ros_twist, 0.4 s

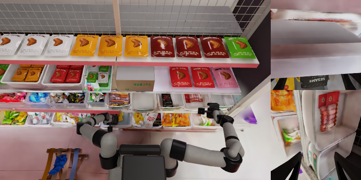R 383 -508 414, 62 0 -79, 79 0 62, 59. L 410 248 73, 27 4 -96, -4 100 3, 89. Camera -156 21 1486, 54 1 -84, 3 -100 1

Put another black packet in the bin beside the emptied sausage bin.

right_twist: {linear: {x: 0.000, y: 0.000, z: 0.000}, angular: {x: 0.00, y: 0.00, z: 0.00}}
right_gripper: {position: 0.060}
left_twist: {linear: {x: 0.002, y: 0.002, z: -0.064}, angular: {x: 0.00, y: 0.00, z: 0.00}}
left_gripper: {position: 0.089}
